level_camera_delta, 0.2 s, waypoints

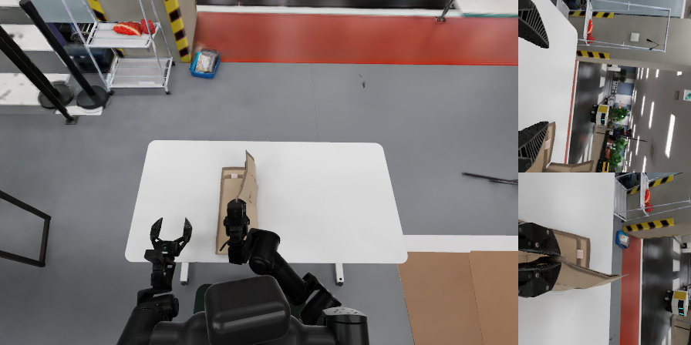R -67 1037 401, -5 53 85, 100 0 6, 9. L -314 1080 364, 4 3 100, 99 -12 -4, 95. Camera 1214, 2 89 45, 100 -2 0

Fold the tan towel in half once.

R473525497499500500491
